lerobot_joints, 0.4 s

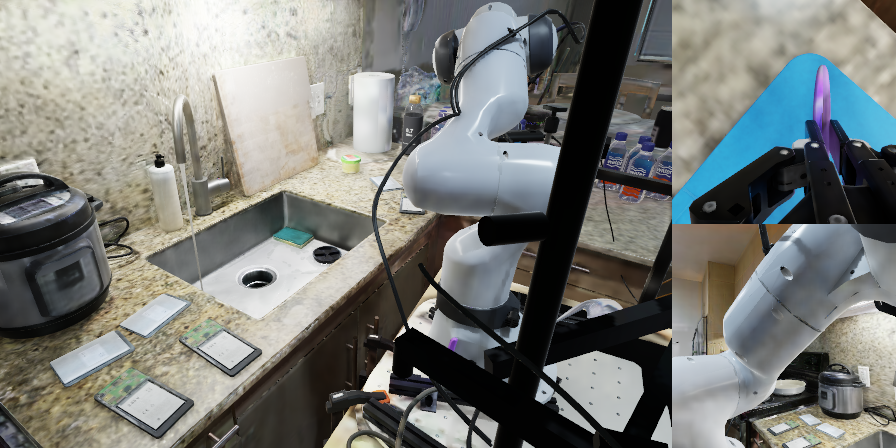R joints -71 50 -16 -76 6 111 -30, 68 -673 42, -15 22 -96, 82 58 1, 12. Camera -89 639 577, 42 -78 -47, -88 -48 0
{"j1.pos": -70.6, "j2.pos": 49.9, "j3.pos": -15.7, "j4.pos": -76.2, "j5.pos": 5.8, "j6.pos": 111.0, "j7.pos": -29.8, "grip.pos": 13}

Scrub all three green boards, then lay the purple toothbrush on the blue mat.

{"j1.pos": -70.8, "j2.pos": 52.1, "j3.pos": -15.5, "j4.pos": -74.9, "j5.pos": 5.9, "j6.pos": 112.3, "j7.pos": -29.5, "grip.pos": 0}
